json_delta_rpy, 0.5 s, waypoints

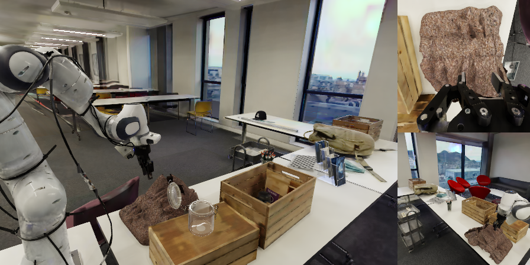R 410 184 231, 16 -1 -99, 1 100 -1, 53. Camera 22 -729 705, 57 78 -26, 81 -59 3

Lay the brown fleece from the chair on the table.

{"arm": {"position": {"x": 1.0, "y": 2.0, "z": 0.8}, "rotation": {"roll": 0.1, "pitch": 0.7, "yaw": -0.1}, "grip": 0.61}}
